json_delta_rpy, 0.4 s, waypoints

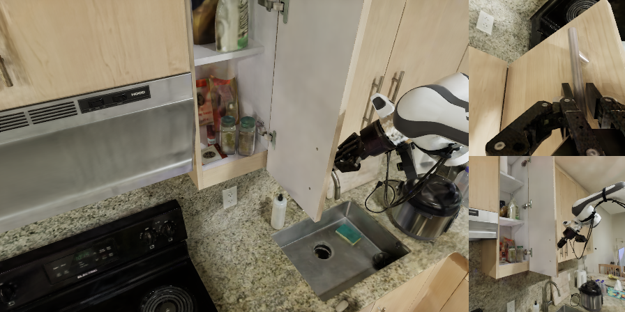R 472 -84 737, 43 52 -74, -77 64 0, 21. Camera -60 385 1276, 74 -29 -61, -37 -93 0

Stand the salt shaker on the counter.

{"arm": {"position": {"x": 1.5, "y": -5.1, "z": 1.7}, "rotation": {"roll": -0.1, "pitch": 0.0, "yaw": -1.4}, "grip": 0.29}}
